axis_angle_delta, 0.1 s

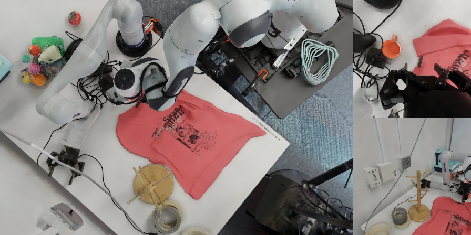R 610 -153 51, 0 0 -100, -51 86 0, 87. Camera 641 147 1439, -8 -10 -99, -78 62 0

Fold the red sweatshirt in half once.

position: 0.0 0.1 -0.2; rotation: 0.13 0.96 0.24 0.2
